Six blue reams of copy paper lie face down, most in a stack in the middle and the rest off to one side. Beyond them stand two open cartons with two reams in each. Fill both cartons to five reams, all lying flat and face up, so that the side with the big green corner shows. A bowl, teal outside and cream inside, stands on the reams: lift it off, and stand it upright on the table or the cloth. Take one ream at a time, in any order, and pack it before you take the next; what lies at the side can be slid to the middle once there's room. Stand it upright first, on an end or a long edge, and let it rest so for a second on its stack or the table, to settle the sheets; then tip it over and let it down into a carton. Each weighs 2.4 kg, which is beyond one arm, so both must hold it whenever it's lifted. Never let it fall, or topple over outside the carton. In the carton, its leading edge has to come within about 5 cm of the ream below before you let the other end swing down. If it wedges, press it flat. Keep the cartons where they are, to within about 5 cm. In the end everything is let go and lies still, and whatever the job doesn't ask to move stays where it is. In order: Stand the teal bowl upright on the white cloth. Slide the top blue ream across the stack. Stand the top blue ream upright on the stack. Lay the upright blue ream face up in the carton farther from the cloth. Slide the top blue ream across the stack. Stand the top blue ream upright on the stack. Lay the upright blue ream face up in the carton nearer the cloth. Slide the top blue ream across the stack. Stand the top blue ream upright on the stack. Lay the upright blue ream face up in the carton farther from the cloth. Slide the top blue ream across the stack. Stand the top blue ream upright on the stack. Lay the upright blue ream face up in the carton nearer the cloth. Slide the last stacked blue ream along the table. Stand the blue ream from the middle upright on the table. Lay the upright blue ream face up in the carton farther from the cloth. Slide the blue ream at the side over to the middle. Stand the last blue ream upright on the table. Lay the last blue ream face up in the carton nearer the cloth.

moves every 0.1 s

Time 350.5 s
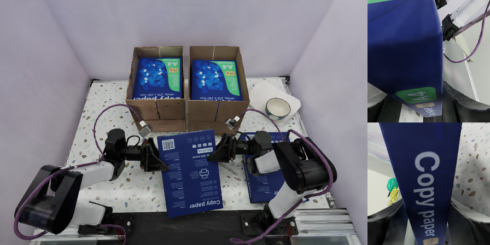C557 R519674327400498506502583556052 L484674320600507498504426433052

R497500503501501500460
R497500503501501500460
R497500503
R497500503
R497496503504500500490 L500498499496497503490
R497492504506499500490 L500496498490493506490
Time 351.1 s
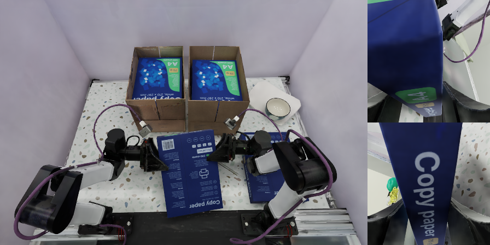C557 R518674327400498506502583556052 L483675320600508498505425434052

R498484504510497500490 L500493497488491506490
R499476505515495500490 L500490496486489506490
R500468506521496501490 L500486499492491503490
R501463505525497502490 L499485500494494501490
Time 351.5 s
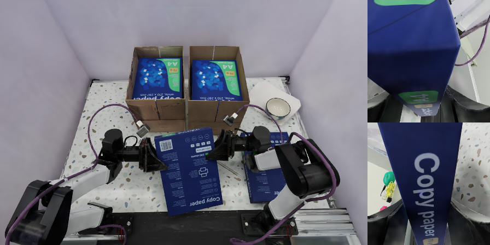C557 R517670328400498500498577564052 L483672320599510505511427432049

R501462505526499503490 L498487501495498500490
R500460505528501503490 L497488502494502501490
R500459505529501502490 L497488502494503501490
R500457505532500500490 L498487501495505501490
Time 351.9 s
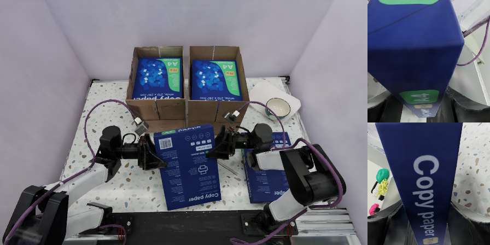C557 R517666329400498500498568573051 L482668322600509504509435424049

R500459504532500498490 L497489499494504501490
R500463504530499497490 L497492497492504502490
R499465504531499498490 L496493497493504502490
R498466505532499500490 L496493497495505502490
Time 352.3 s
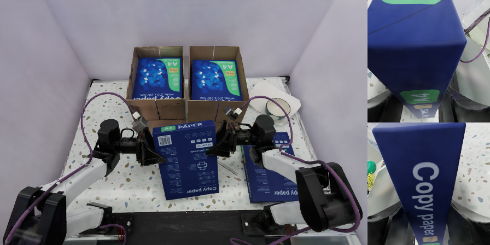C557 R517660329400501499499555584050 L482663325600508501505449414049

R499463506536500502490 L496490499498505502490
R499459507540500504490 L496486501502505501490
R500453508543502504490 L497482502506505500490
R500447509544503504490 L498479501507505500490
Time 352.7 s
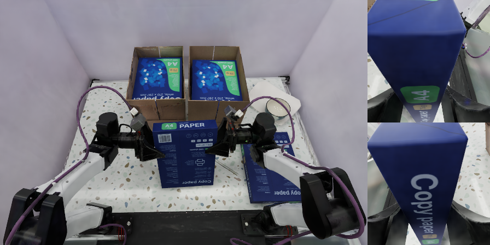C557 R516658330400500499499536593049 L481659329600509500503467406048

R501443507544503504490 L499479497507506499490
R502441505544502504490 L499479494506506499490
R501445503544500504490 L499484491506505499490
R501448501544499504490 L498488489507504499490
